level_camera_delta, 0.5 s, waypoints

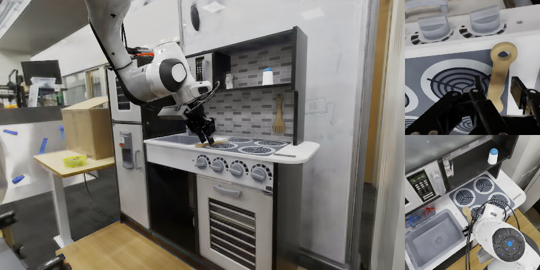R 12 126 717, 35 89 29, -66 1 75, 40. Camera 146, 0 15 99, 100 3 0

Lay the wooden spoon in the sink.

R507505512502499499500
